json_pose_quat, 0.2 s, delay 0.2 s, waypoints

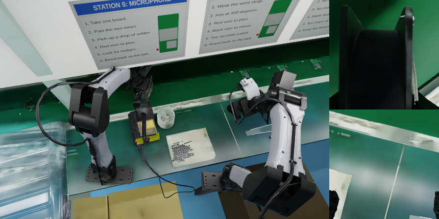R 274 -274 199, 46 27 -84, 49 -87 -1, 94. L 426 146 86, 34 -16 -93, -39 -92 2, 41. Camera -102 6 824, 47 3 -88, 6 -100 0
{"right": {"position": [0.274, -0.274, 0.199], "rotation": [0.075, -0.929, -0.243, -0.268], "gripper": 0.094}, "left": {"position": [0.426, 0.146, 0.086], "rotation": [0.045, 0.963, -0.193, 0.183], "gripper": 0.041}}

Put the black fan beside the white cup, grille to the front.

{"right": {"position": [0.274, -0.274, 0.200], "rotation": [0.077, -0.927, -0.250, -0.270]}, "left": {"position": [0.441, 0.141, 0.119], "rotation": [0.049, 0.952, -0.193, 0.232], "gripper": 0.034}}
